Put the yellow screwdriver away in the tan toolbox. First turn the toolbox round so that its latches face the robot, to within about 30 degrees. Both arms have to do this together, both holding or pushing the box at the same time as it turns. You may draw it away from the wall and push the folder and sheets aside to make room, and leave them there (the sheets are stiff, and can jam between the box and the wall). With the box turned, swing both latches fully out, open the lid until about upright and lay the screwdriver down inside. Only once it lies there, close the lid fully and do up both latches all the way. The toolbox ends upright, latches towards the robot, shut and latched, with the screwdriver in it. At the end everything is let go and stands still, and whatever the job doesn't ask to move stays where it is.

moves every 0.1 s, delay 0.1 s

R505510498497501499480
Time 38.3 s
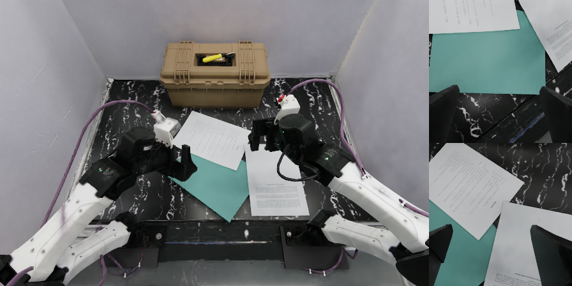C560 R538656350471548583596515525091 L476660327558560555580470448092

R510519495494502498480
R517531492490504496485
R523538490488505495500
R525539489488506495500
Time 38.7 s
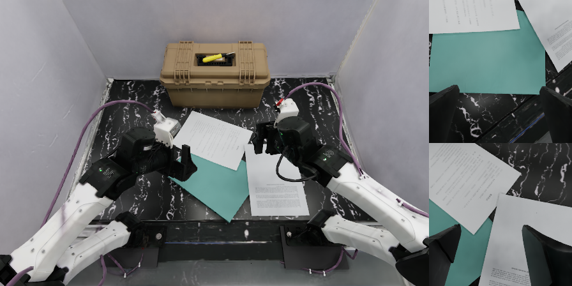C560 R541662349474554580596513523072 L476660327558560555580470448092

R525540488487506496500
R524540488487506496500
R523538489487506496500
R523539488487506496500
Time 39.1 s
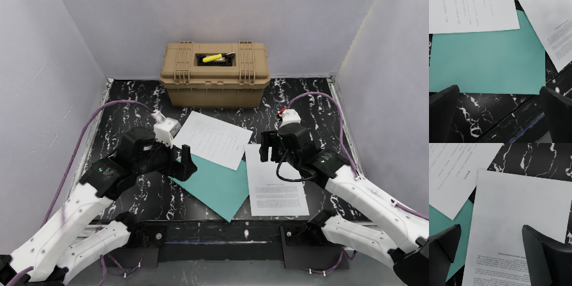C560 R548675345482565573598509516072 L476660327558560555580470448092

R523540488487506496500
R523541488487506496500
R522541489487506495500
R520536490488505496500
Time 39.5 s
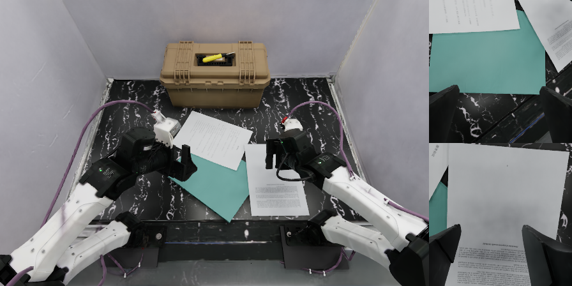C560 R556688341491576564599505509072 L476660327558560555580470448092

R517531492489505496500
R514525493492504497500
R511520495494503498500
R510516496495503499500
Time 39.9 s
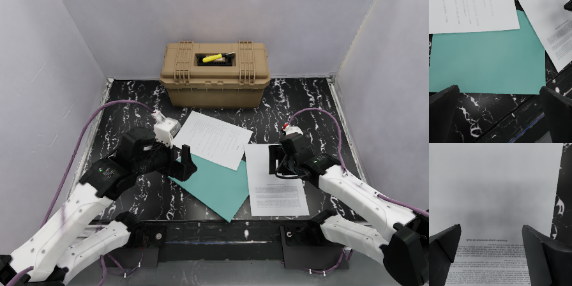C560 R560696339496582557600501505072 L476660327558560555580470448092

R508512499496502499500
R506510500497502499500
R505510500
R506510500498501499500
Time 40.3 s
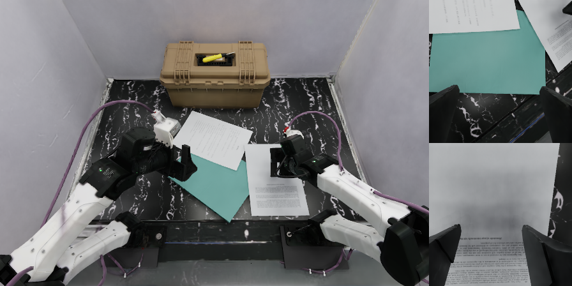C560 R563700337499585553600500503072 L476660327558560555580470448092

R506509501
R505507502499501500500
R503504503
R502502504
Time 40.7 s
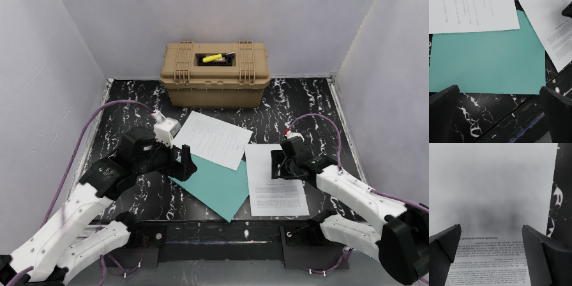C560 R564702336500586551600499501072 L476660327558560555580470448092

R501501504
R501500504
R501500504
R501501504
R501501503
hold
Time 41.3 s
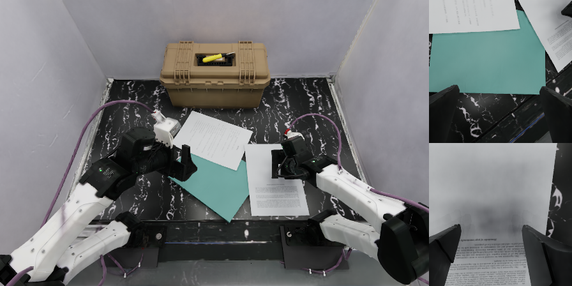C560 R564703336500586551600499501072 L476660327558560555580470448092

hold
hold
hold
hold
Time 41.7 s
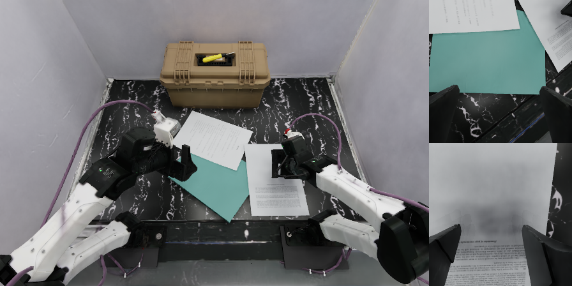C560 R564703337500586551600500501072 L476660327558560555580470448092

hold
R500502500 L505503498501504501500
R500504500 L510506496501508502500
R500509500 L520512493503516504500
R500512500 L528517490504522506500
R500514501 L535519489506527506500
R499514502 L538518490506529505500
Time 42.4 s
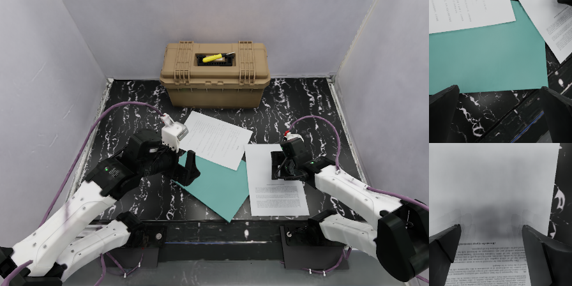C560 R565706336500587550600499501072 L480664324561563548575475439092

R499513503 L538516490508530504500
R498513504502501500500 L538513490508530503500
R508509505 L539512489509531502500
R519510503 L540513489508531503500
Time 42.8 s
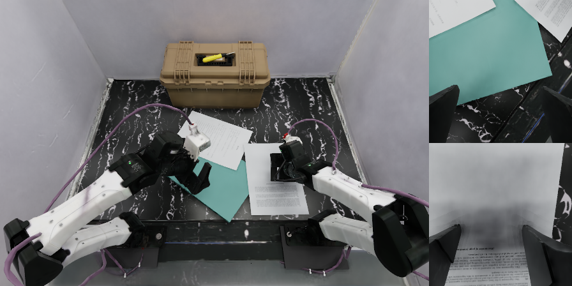C560 R565709337499586552600500501072 L490672321565569532558481421092

R530510499 L540513489508531503500
R537510496497500496500 L540510489508532502500
R537510492495498496500 L541505490509532500500
R536510490494496497500 L543501491509532498500
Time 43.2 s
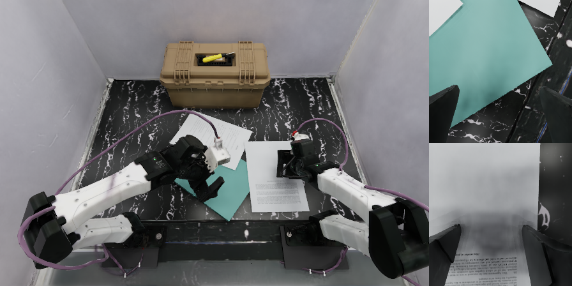C560 R572710341500583555600502497072 L498681317565575515536487407092

R536510489494495497500 L544502490509532498500
R535510489494495497500 L544504489508532499500
R535509489495494497500 L543505488507532500500
R535508490495494497500 L543506488507532500500
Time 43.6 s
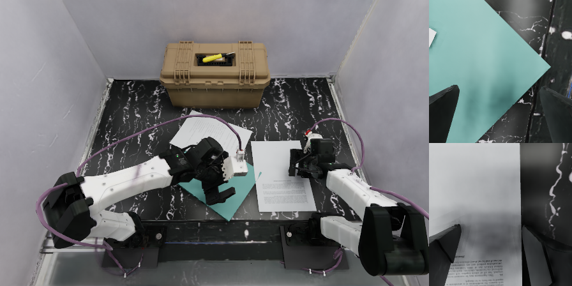C560 R584710341500584555600503496071 L508686314563578500509493401092

R535508491495494498500 L541507487506532500500
R534508493495494498500 L537510484505532502500
R534507494494494498500 L535512482504532503500
R500500500500500500500 L500500500500500500500
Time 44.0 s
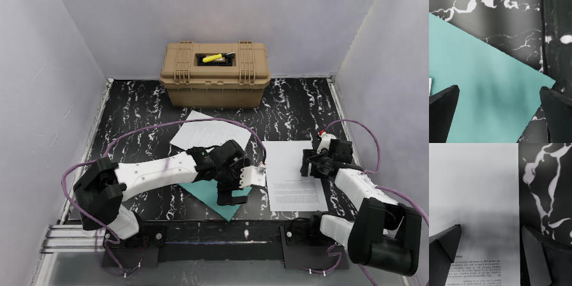C560 R594710341501583556600502495071 L520691312558581488482499402092

R500500500500500500500 L500500500500500500500
R486499500 L494495501499496499500
R491501497 L506491502
R497500497 L506492502
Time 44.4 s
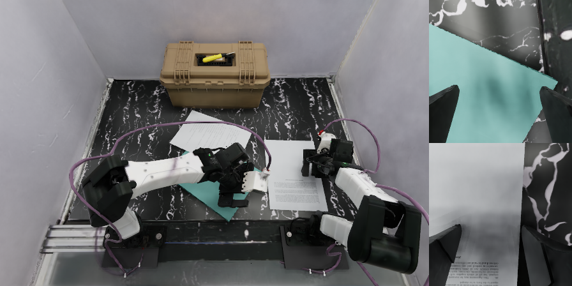C560 R595710342501583556600501497070 L519694311555583486478498402092

R497500498 L506492502
R497493498 L511494500501504498500
R497486499500502502500 L516495498501508498500
R495472504501503504500 L524500493502516500500
R493459511502503506500 L528508486502523502500
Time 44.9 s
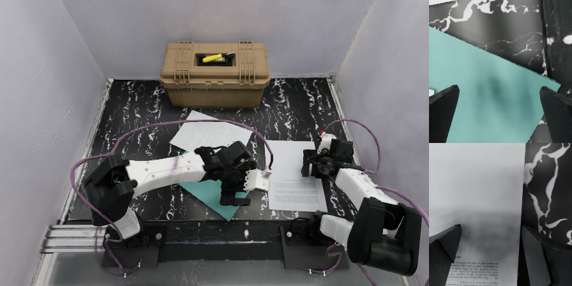C560 R594710341501583555600501496070 L522692313556582487476500403092

R488455521505505510500 L530513480501528504500
R480460525506506513500 L529515477501530504500
R473471524505507516500 L522522480500527504500
R469476526505506518500 L515529483499523503500
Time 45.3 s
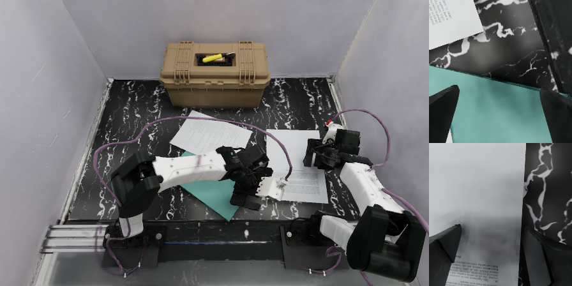C560 R593699347500580560599508490070 L532697311549584478456503410092

R469476529506507518500 L502531490498515502500
R470474532508508518500 L494528497497509501500
R470471537510508518500 L487517505497504499500
R471468540512508518500 L482512512497502498500
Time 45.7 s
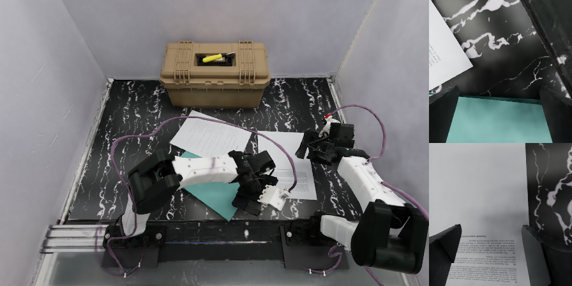C560 R585696352492578562596522484070 L534705309542587473444502417092

R474468540512508516500 L475508523497497498500
R475469537512507515500 L473502529497494497500
R477470534511506513500 L471499529498493497500
R479471533511506513500 L466499529498492499500
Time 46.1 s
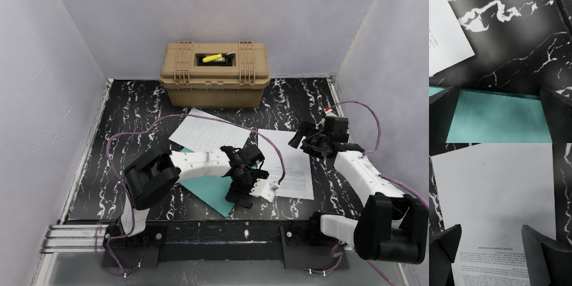C560 R579692360488573567591536478070 L527708317545585474449501414092

R479470534511506513500 L464500528499492500500
R480470533511505512500 L465499526499493500500
R479469533511505512500 L463500526499493500500
R479469533512505512500 L461500526499492500500
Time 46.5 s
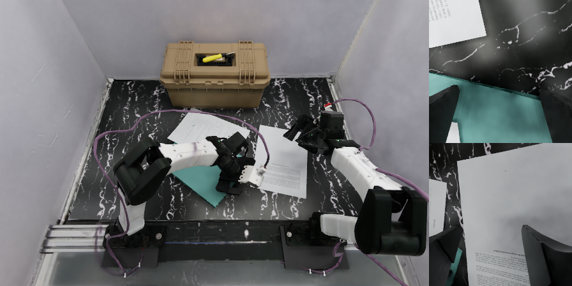C560 R574689366484568571585546474070 L518708327548585479458501409092

R480469532511505511500 L461500523498492500500
R480469533511506511500 L459500522498492501500
R480468534512506511500 L459500521498492501500
R481468533512506511500 L459500518498493501500
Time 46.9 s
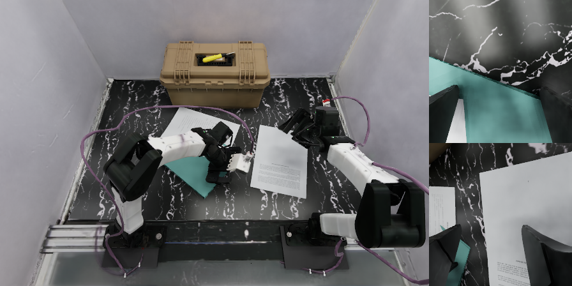C560 R568685372481563575579555473070 L508708337551585484468501405092

R481468533512507511500 L457500516498492501500
R481467534512507512500 L455501514497492501500
R481466533512507511500 L456501512497492501500
R482466533512507511500 L455501511497492501500
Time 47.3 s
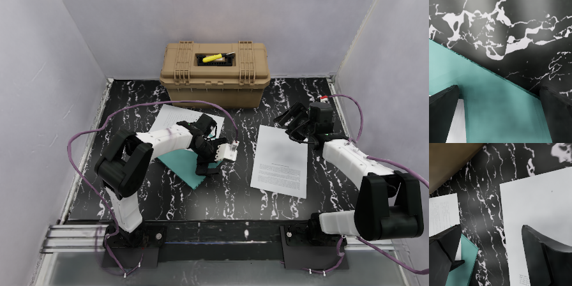C560 R563682378480558579572564472070 L497708346553584490479502402092

R482466533512507511500 L454501509497492501500
R482466532512507511500 L455502507496493501500
R481466532512507512500 L454502506496492501500
R481466532512507512500 L453502505496492501500
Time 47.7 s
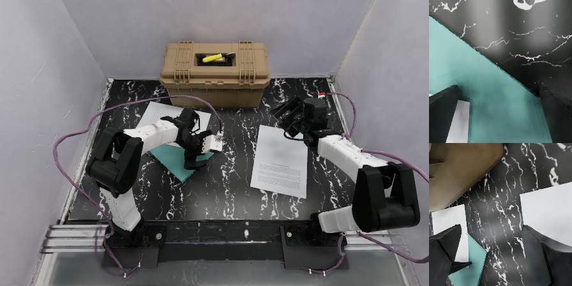C560 R559679384479552583564571471070 L485708353555584496490501401092

R481466532512507511500 L452503508498492503500
R482466531512507511500 L450504509499492503500
R483466529512506510500 L456504503498494503500
R485467526511506510500 L463504497497495502500
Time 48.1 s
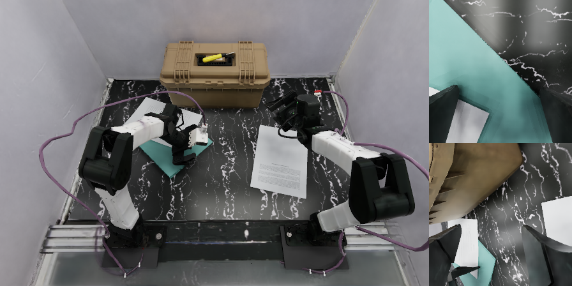C560 R554676390480546586556578471070 L472708359555583502501502400092

R487469523511505508500 L470504494496496502500
R489470520510504507500 L475504491495497502500
R490472518509504506500 L479504490495498502500
R491473517509503505500 L481504489495498502500
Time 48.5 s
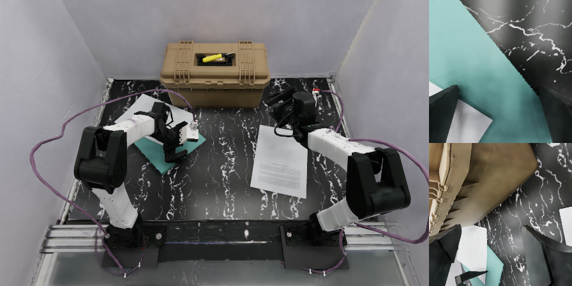C560 R551673394481542589549582472070 L465708362555583506506503400092

R491474516508503505500 L483504489495498502500
R491476515508502504500 L484504489495498501500
R491477514508502504500 L484504489495498501500
R491477514508502504500 L484505489495498501500
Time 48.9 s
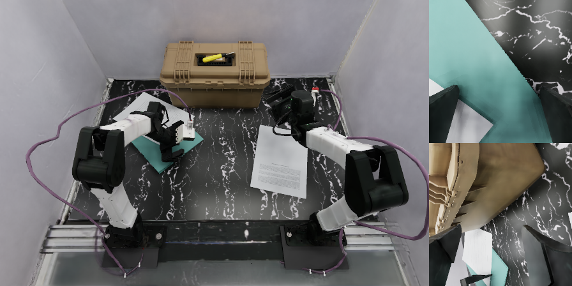C560 R550672396482540590546584472070 L461708363555583508509503400092

R492477513508501504500 L486505489494498502500
R493477512507501503500 L490505488494499501500
R493477511507501502500 L493505487494499501500
R494477510507501502500 L494504488495500501500
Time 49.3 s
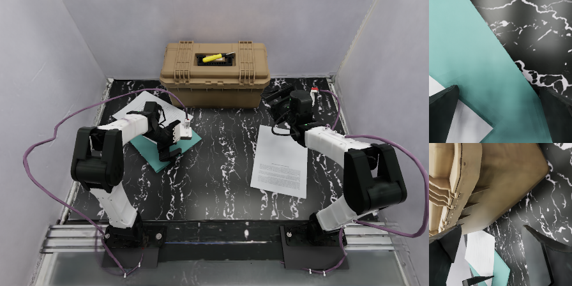C560 R549672397482538590544585473070 L459708363555583509510504401092

R494479509506501502500 L494505488495500501500
R494480509506500502500 L494504488495500501500
R495482508506500501500 L494504487495500501500
R497488505504500501500 L494504488495500501500
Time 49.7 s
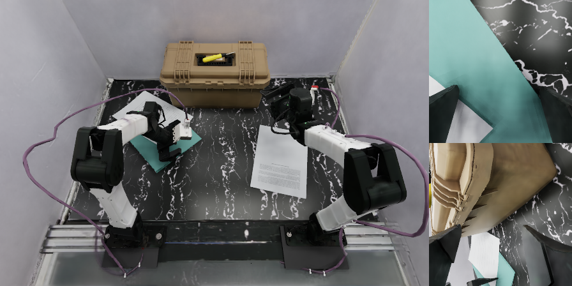C560 R548668399482535592543587475070 L459708363555583508510504401092

R499496502 L496504488495499502500
L497504489495499502500
L497504489495499502500
L497504489495499502500
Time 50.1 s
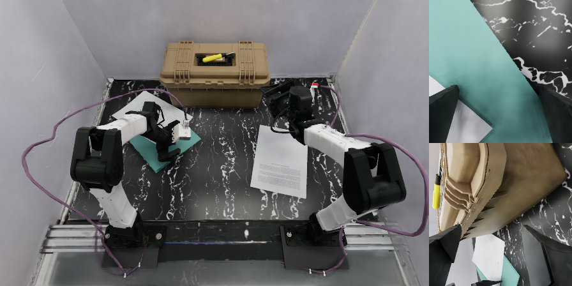C560 R548666400482533593543588478070 L458708363555583508509504401092

L497504489495499502500
L498504489495499501500
L498504490495499501500
L498504491496499501500
L499504491495499501500
L504488498498497499500
L510473505500495498500
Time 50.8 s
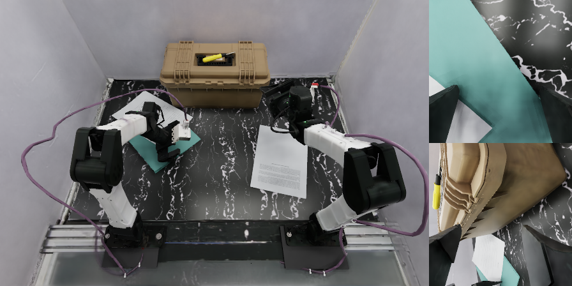C560 R548666400482533593543588478070 L458708363554584508509503400092

L521471516499489499460
L531470531500484501460
L534472538505486500460
L539480544505485500468
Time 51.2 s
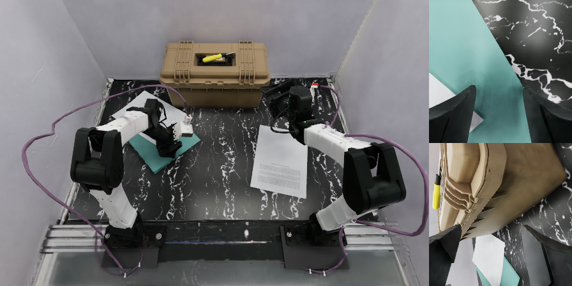C560 R548666400482533593543588478070 L460704362550586506519496402052

L539491544503483500473
L538494546503483500486
L543493550505483500500
L545490552506481500500
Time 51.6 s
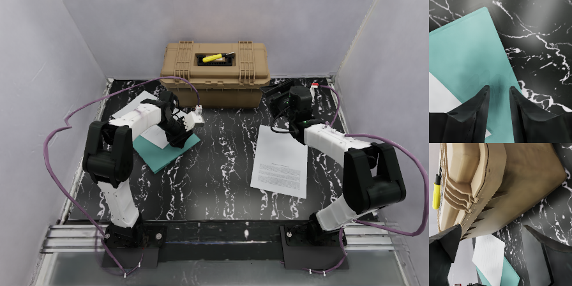C560 R548666400482533593543588478070 L467704368543590508533493406022

L544488552507483499500
L545490549507483499500
L542493544505484499500
L539494540505485499500
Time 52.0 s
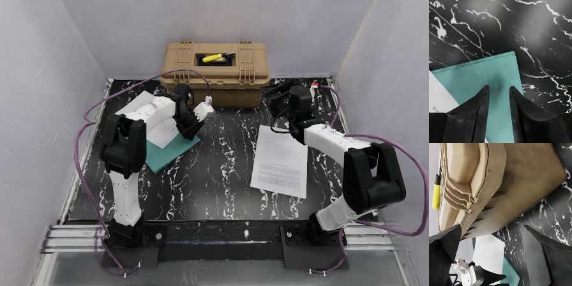C560 R548666400482533593543588478070 L476704378535592514548495412022

L533493533505489498500
L526497525506492497500
L522500521507495496500
L522501521508497495500
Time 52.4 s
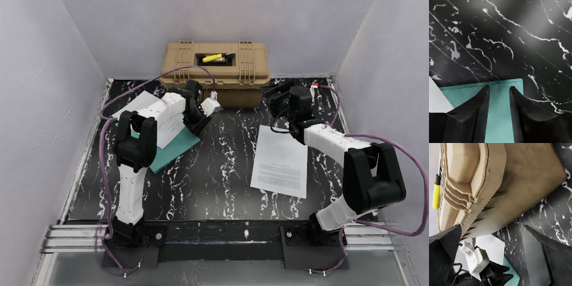C560 R548666400482533593543588478070 L480707383529594516558496419022

L523502521508499494500
L524502521509501493500
L524502522510502493500
L524501522510502493500
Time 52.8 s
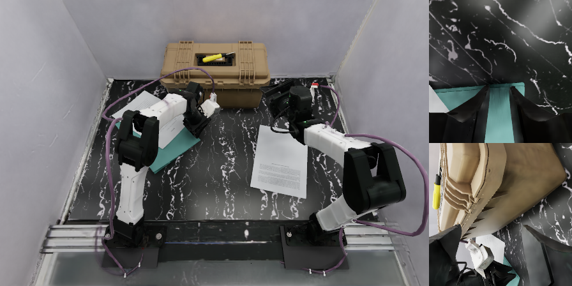C560 R548666400482533593543588478070 L480709383527595515560495420022

L524503521510502493500
L523505520509502493500
L523504519509502493500
L523503519509502493500
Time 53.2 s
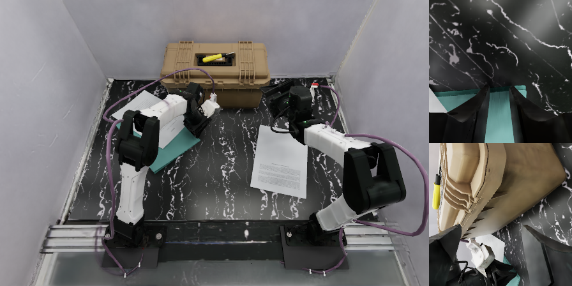C560 R548666400482533593543588477070 L480710384527595516561496421022

L523503519509502493500
L523503519509502493500
L523503519509502493500
L523503519509503493500
L523503519509503494500
L523503519509503494500
L515495511505501495500
L508486502500500497500
L510483505503501496500
L513479508506502495500
L517481515510502493500
L519483518513503492500
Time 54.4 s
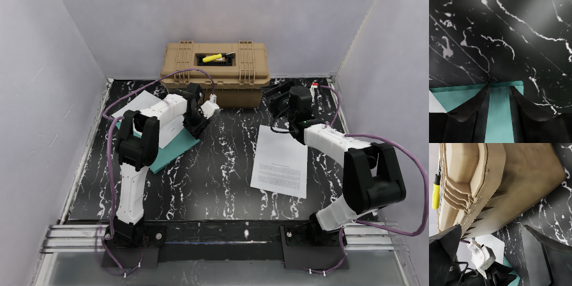C560 R548666400482533593543588477070 L479710382526596513561494421022

L519482518513503492500
L519482519512503492500
L519482519511503492500
L519482519511503492500
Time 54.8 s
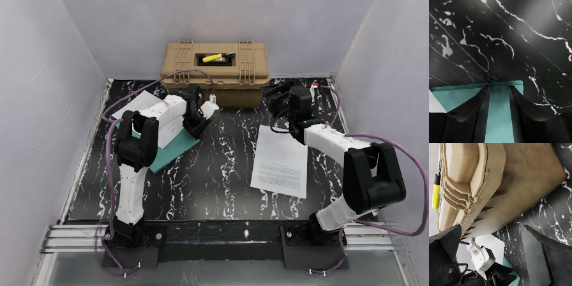C560 R548666400482533593543588477070 L479710381527595514561495421022

L519483519511502492500
L519483519511502492500
L519483519511502493500
L518484517510502493500
L515487513508502494500
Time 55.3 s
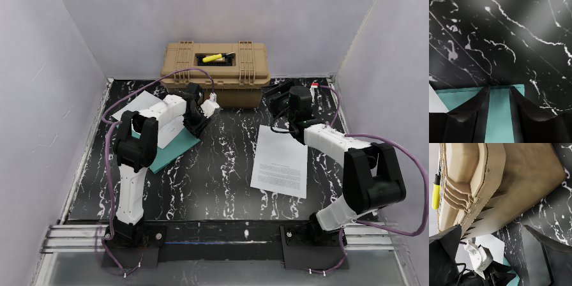C560 R548666400482533593543588477070 L481709383529594518561497420022

L511490510505502496500
L505494507503501498500
L501498504
L500498503
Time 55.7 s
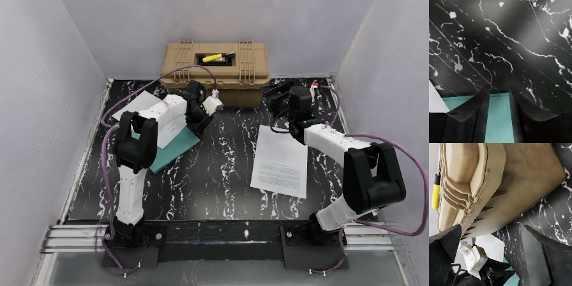C560 R548666400482533593543588477070 L484706386533592522559498419022

L500498503
L500499502
hold
L499502499
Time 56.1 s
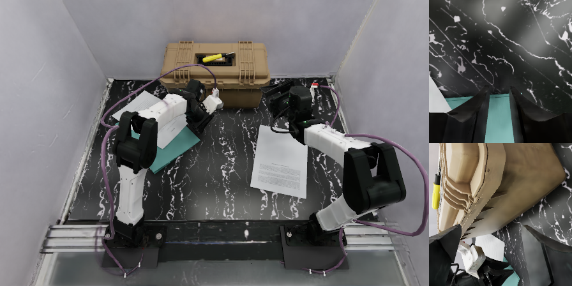C560 R548666400482533593543588477070 L484705387533591523559499419022

L498502499
L498502499
L499502499
L498503498
L498503498
L498503498
L498503498
L498503498
L497509497
L496516496498499502500
L496522495498499502500
L495528494498499503500
L490527491498499503500
L486524490499499503500
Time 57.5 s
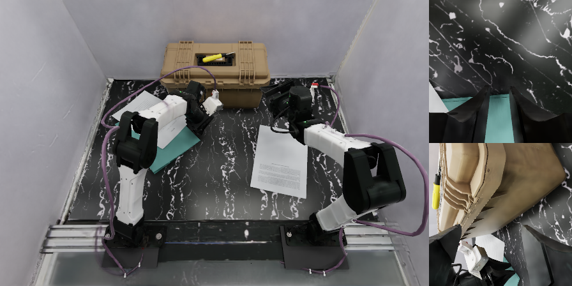C560 R548666400482533593543588477070 L484708385533592522559498419022

L482519487
L478511487
L500500500500500500500
L500500500
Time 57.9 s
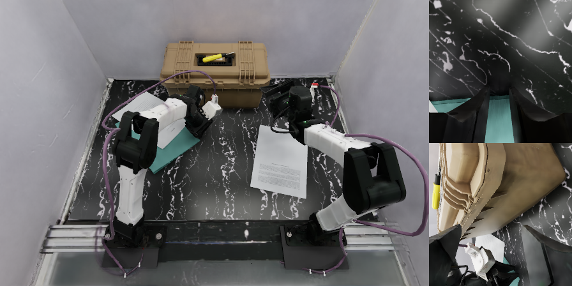C560 R548666400482533593543588477070 L482710382532592520558498419022

L504500504
L500504502
L498509496497499501500
L498510496497499501500
